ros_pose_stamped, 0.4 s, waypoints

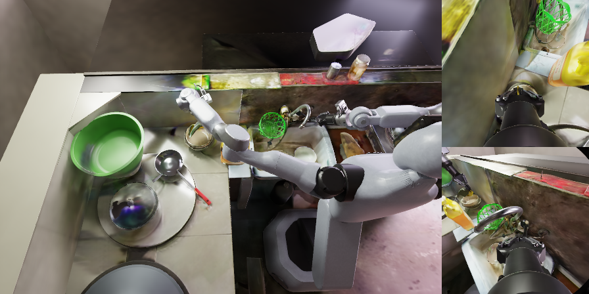R 490 85 356, 50 50 -71, 71 -71 1, 0. L 513 651 320, 23 -22 -95, -92 -37 -13, 6. Camera -320 594 1486, 50 -1 -87, -3 -100 0
right_pose: {position: {x: 0.4896, y: 0.0846, z: 0.3559}, orientation: {x: -0.853, y: -0.355, z: -0.355, w: 0.144}}
right_gripper: {position: 0.0000}
left_pose: {position: {x: 0.5128, y: 0.6512, z: 0.3197}, orientation: {x: 0.813, y: -0.560, z: 0.158, w: 0.028}}
left_gripper: {position: 0.0059}

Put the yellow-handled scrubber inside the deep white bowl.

right_pose: {position: {x: 0.4897, y: 0.0845, z: 0.3560}, orientation: {x: -0.853, y: -0.355, z: -0.355, w: 0.144}}
left_pose: {position: {x: 0.5116, y: 0.6555, z: 0.2779}, orientation: {x: 0.816, y: -0.556, z: 0.156, w: 0.028}}
left_gripper: {position: 0.0000}
